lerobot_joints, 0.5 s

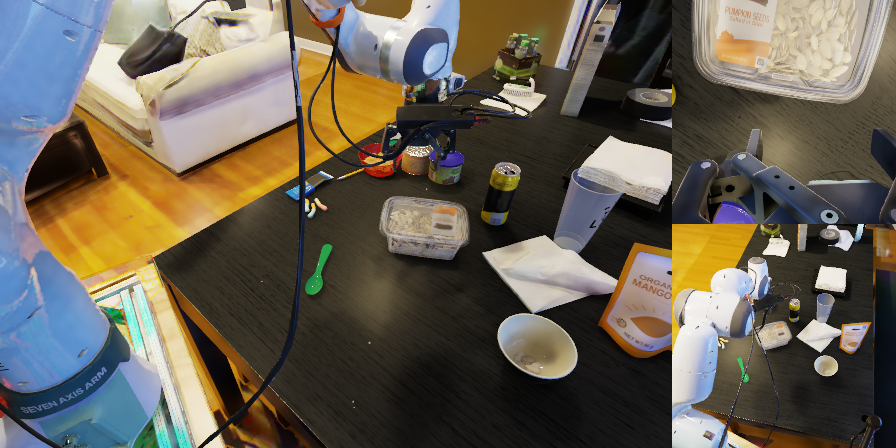R joints 5 41 9 -92 -7 133 -38, 677 146 139, 0 0 -100, -81 58 0, 88. Camera 145 -389 613, 39 65 -65, 84 -54 -3
{"j1.pos": 4.8, "j2.pos": 40.8, "j3.pos": 8.5, "j4.pos": -92.3, "j5.pos": -7.3, "j6.pos": 132.6, "j7.pos": -37.9, "grip.pos": 100}

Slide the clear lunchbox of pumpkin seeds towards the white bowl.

{"j1.pos": 6.2, "j2.pos": 49.4, "j3.pos": 8.3, "j4.pos": -86.5, "j5.pos": -8.6, "j6.pos": 135.1, "j7.pos": -36.3, "grip.pos": 100}
